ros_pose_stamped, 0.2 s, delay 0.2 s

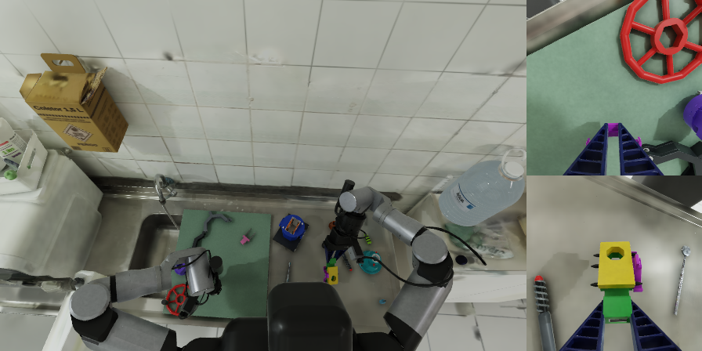R 287 -194 82, -58 20 -79, -13 93 34, 26. L 218 268 66, -4 13 -99, 48 87 9, 13. Camera 58 50 1170, 48 0 -88, -2 -100 -1
right_pose: {position: {x: 0.2875, y: -0.1943, z: 0.0818}, orientation: {x: 0.116, y: -0.939, z: -0.143, w: 0.291}}
right_gripper: {position: 0.0262}
left_pose: {position: {x: 0.2183, y: 0.2680, z: 0.0658}, orientation: {x: -0.245, y: -0.967, z: -0.057, w: 0.034}}
left_gripper: {position: 0.0130}

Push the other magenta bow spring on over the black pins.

right_pose: {position: {x: 0.2927, y: -0.1873, z: 0.0830}, orientation: {x: 0.166, y: -0.936, z: -0.142, w: 0.275}}
right_gripper: {position: 0.0000}
left_pose: {position: {x: 0.2387, y: 0.2680, z: 0.0714}, orientation: {x: -0.275, y: -0.959, z: -0.071, w: -0.001}}
left_gripper: {position: 0.0000}
